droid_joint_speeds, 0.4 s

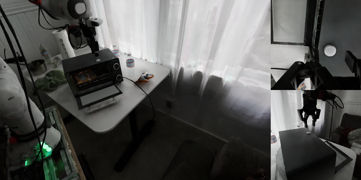R joints 6 -4 27 -130 1 127 34, 428 277 265, -1 1 -100, 3 100 1, 52. Camera 168 -574 640, 41 65 -63, 81 -58 -7

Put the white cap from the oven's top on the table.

[-0.01, -0.01, 0.00, -0.01, 0.02, 0.00, -0.02, 0.41]
